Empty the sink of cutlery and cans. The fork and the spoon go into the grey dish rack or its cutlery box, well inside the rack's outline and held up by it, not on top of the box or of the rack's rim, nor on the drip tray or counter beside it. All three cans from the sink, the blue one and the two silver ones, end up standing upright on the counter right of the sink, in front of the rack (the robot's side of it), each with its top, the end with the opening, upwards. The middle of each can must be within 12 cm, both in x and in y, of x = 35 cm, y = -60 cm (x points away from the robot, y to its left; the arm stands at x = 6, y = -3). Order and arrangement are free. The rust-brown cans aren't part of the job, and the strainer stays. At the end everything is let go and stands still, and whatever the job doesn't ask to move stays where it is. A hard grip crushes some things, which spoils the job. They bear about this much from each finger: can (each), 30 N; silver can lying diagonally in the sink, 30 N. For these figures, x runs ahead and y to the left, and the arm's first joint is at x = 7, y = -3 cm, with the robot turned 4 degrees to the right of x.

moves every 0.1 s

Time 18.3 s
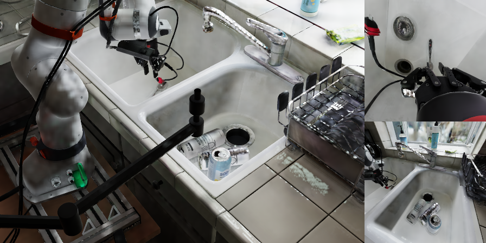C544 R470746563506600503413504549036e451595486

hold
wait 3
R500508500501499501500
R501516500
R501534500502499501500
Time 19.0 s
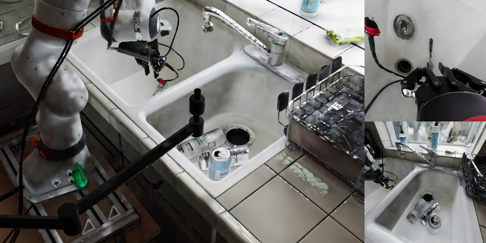C544 R471748563507600504413504549035e451597487

R501549500502499501500
R500557502
R500558505
R501548507
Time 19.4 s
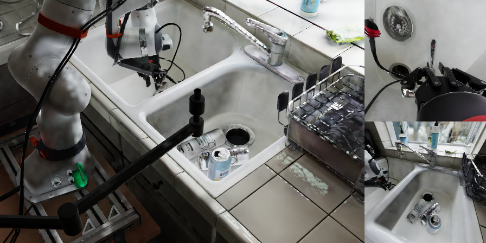C544 R471762562506600505412503548035e455604495

R502539508
R502527508
R502519506
R501511505
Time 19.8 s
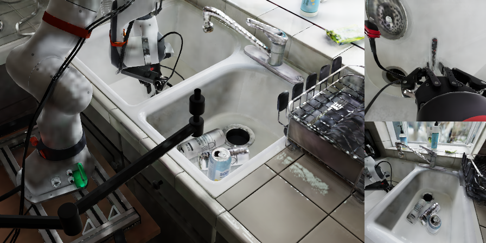C544 R472769563506600505412503548035e457610500

R501506503
R500504502
R500503502
R500503501
R500503501
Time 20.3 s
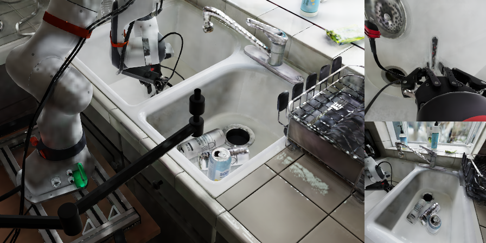C544 R472770564506600505412503548035e458611501

R499503501500500500464
R499502501500500500464
R499502500500500500468
R500501500500500500477
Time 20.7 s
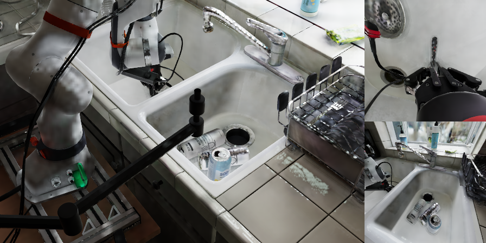C544 R472771564506600505412503548010e458612501

R501500500500500500486
R501500500500500500492
R500500500500500500492
R500500500500500500492
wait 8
R500489500
R500479500
R502455496
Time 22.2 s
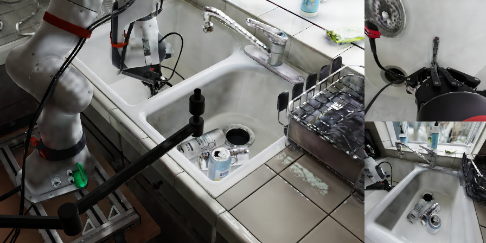C544 R472770565506600506412503548008e457610500

R503433492
R507414478498501499492
R511403464497501498492
R515403448496502498492
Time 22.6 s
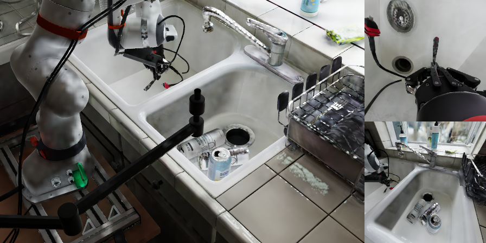C544 R476749566507599508414502551008e453599488

R518408436495503497492
R521417425495504497492
R523425420494504496492
R524430417494504496492
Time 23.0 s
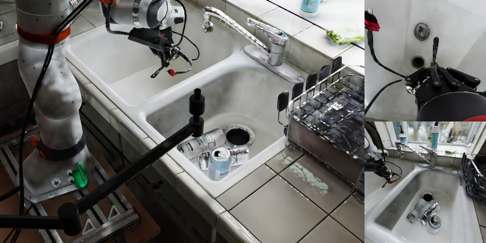C544 R485727554509599506417504555008e440585472

R525432418495504495492
R525432420495505495492
R525433421496505496492
R525433422496505496492
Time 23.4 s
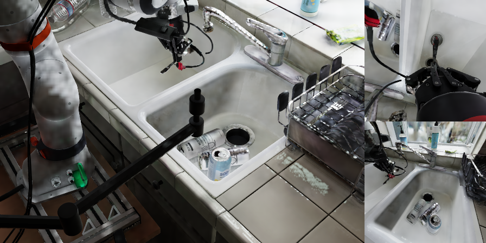C544 R498705531515599501421512561008e418579458

R525435424497505497492
R526438426498505498492
R528441428498505498492
R533446431499505499492
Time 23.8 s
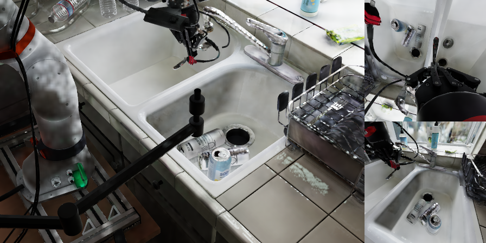C544 R509686511520598498427516566008e405580449

R539448434499504500492
R548453437499503500492
R555458439498502501492
R562466443499502502492
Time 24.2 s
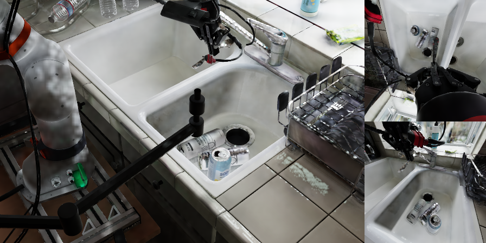C544 R525671492523597497432518571008e403580447

R567472447499501504492
R573481451500501505492
R578486454500500506492
R582492458501499506492
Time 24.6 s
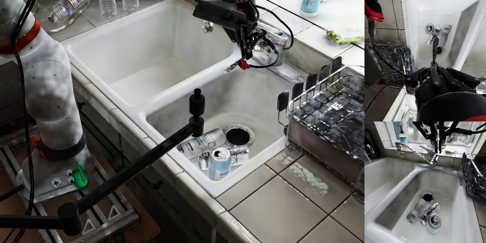C544 R546663475523597498435517574008e416579449

R585495461502499506492
R586497465503499507492
R586498468504499507492
R586502470505498507492
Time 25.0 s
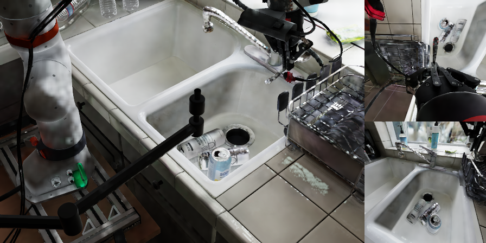C544 R570662462520598497436515575008e439582451

R586507470506498506492
R579524474506498506492
R573539477506498505492
R556555486506497504492
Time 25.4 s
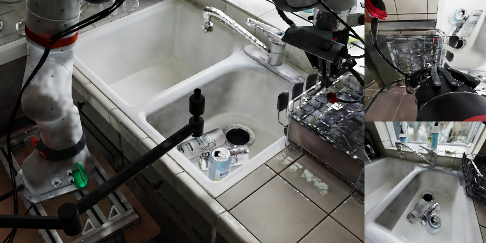C544 R592669451517599499437511577008e461591452

R541564493505497504492
R526558499505497502492
R516548503505497501492
R509532505505497500492
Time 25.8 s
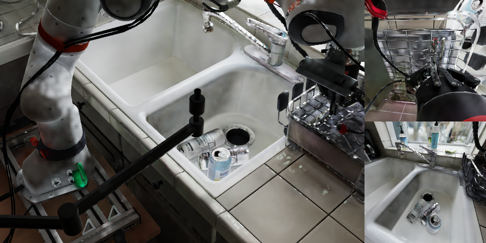C544 R600688449514599500437509577008e472599452

R505520506505497500492
R502508506505497499492
R501502506505497499492
R500499506505497500492
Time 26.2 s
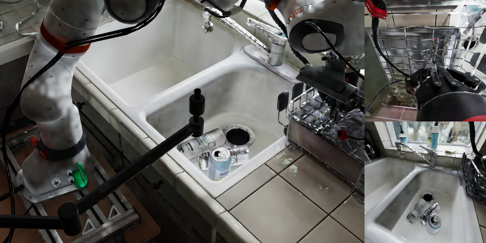C544 R601692449514599500436509577008e474601453

R499499506505497500492
R499500506505498500492
R499499506505498500492
R499500504504498500492
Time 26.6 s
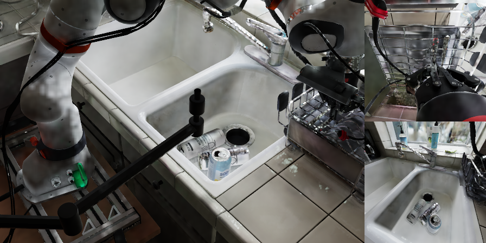C544 R601692449514599502436508576008e474601452

R499500503503498500492
R498499502
R498499502
R498499502
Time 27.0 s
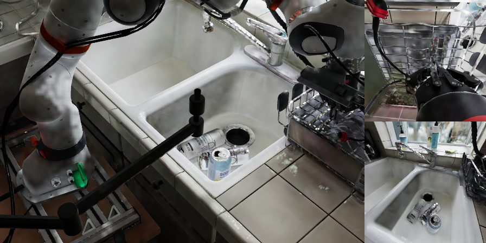C544 R601692450514599504434506575008e474601452

R498499501
hold
hold
R498499499
hold
hold
hold
R498501500
R498501500
R498501500
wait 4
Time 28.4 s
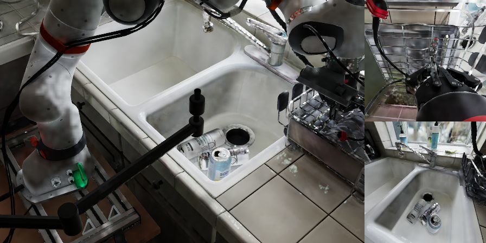C544 R601692450514599504434506575008e474601452

hold
R500500500500501500514
R500500500500501500514
R500500500500500500513
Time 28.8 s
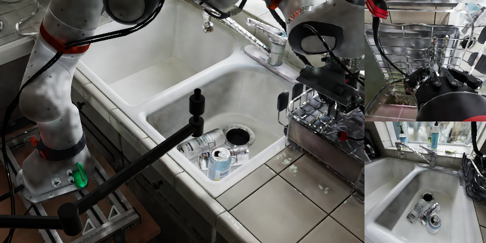C544 R601692450514599504434506575019e474600452

R500500500500500500505
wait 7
R496491497
R493481495
R482460488
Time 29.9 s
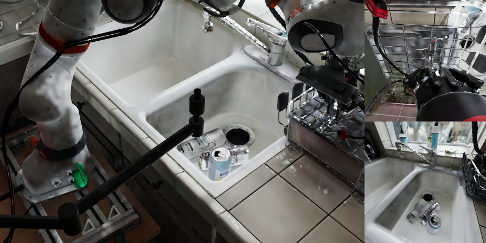C544 R600689450514599505434506575022e472599451

R473443482499501501500
R455436481499503502500
R440437481498504502500
R423457489497507503540
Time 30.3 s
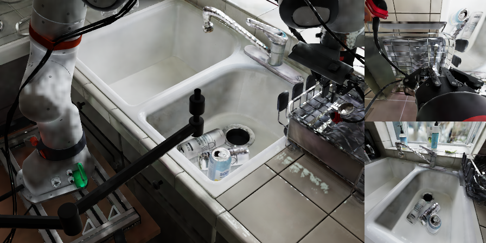C544 R589671446513599505437505577023e461591450

R410476495496510504540
R403501503496512505540
R401518507496513506540
R407538508496513505540
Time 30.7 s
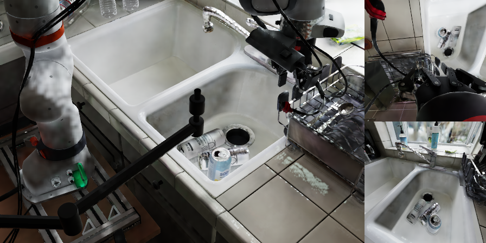C544 R563669447506600502446501584056e441582449

R416551506496513504534
R431566503497512502525
R443575501497511502516
R455579500497510501507
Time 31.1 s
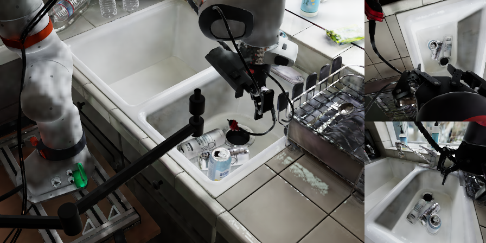C544 R541689448500600501457499590086e429579448

R462579499497510501500
R471569499498508501500
R478560499498507501500
R488545499498506500500
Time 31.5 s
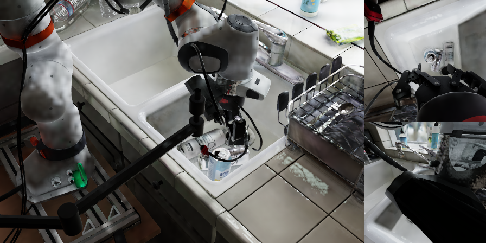C544 R528711448497600501464498593086e431580448

R496534500499505499500
R503520501499503498500
R508509501
R511502502
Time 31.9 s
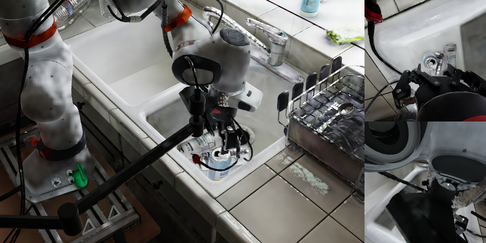C544 R525718448496600500467499594086e433580449

R512499502
R512499502
R512499502
R510500502
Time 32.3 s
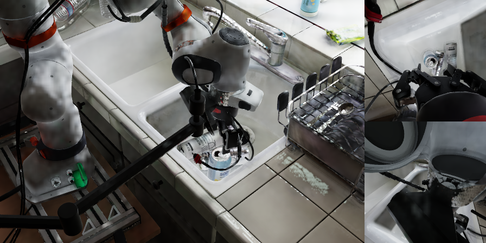C544 R526718448498600500467499595086e433580449

R508500501
R506500500
R505500499
R503500499
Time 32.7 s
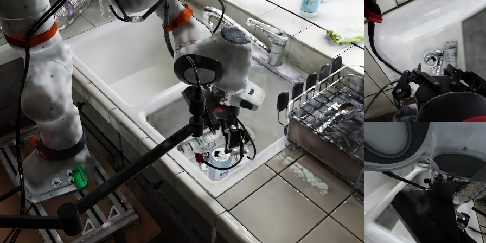C544 R528718448498600500468500595086e434580449

hold
hold
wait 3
R498510500
R498520501500500501500
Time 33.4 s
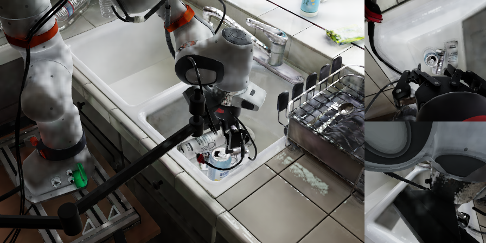C544 R528718448498600500468500595086e436581449

R498539501
R498555502500499501500
R497559502
R497557501
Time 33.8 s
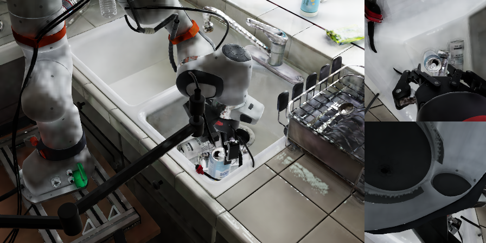C544 R528732449497600499468500595086e446584451

R497544501
R499530501
R501516501
R502506501
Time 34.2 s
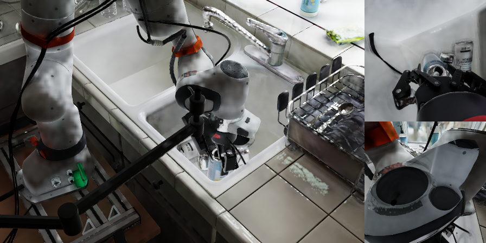C544 R526741448496600499468500595086e455587452

R503500501
R502499501
R502499501501498499478
R501499501501499499478
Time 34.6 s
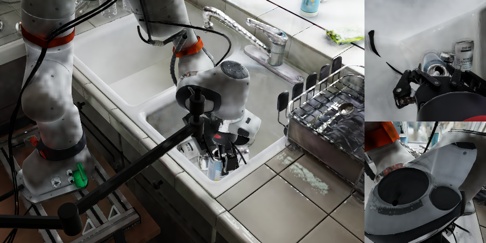C544 R527742448496600499468500595078e455587452

R501499501501499499481
R500500501500499499491
hold
hold
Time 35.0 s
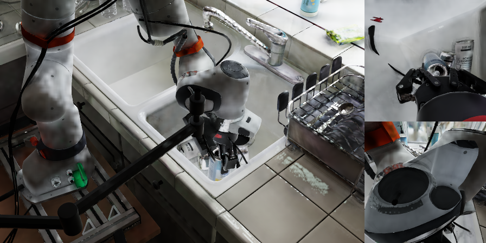C544 R528741449497600499467500594064e455587452

R498500499
R498501499
R497501499
R498500499
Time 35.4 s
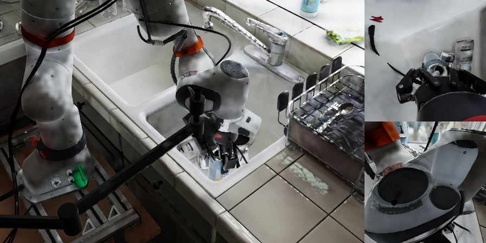C544 R528741449497600499467500594064e454587452

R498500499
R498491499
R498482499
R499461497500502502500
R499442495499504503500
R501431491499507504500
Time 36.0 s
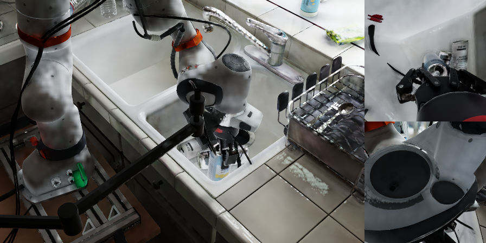C544 R528734449496600500468499595065e449585451

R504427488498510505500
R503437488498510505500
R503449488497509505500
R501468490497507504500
